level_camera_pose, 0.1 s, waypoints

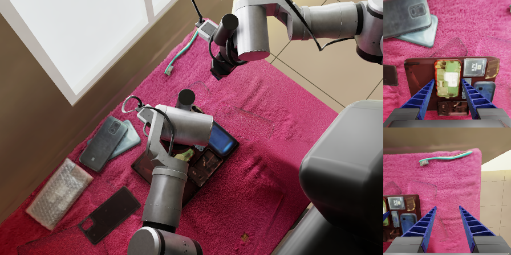R 81 1088 512, -19 97 18, 67 -1 74, 59. L -58 1138 306, -13 98 14, 67 -2 74, 72. Camera 1183, -1 95 30, 100 1 0
R520772378481597518567499574059 L486785326487598514567498574072

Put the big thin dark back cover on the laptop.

R520772378482597518567499574058 L486781327487598514567499574072
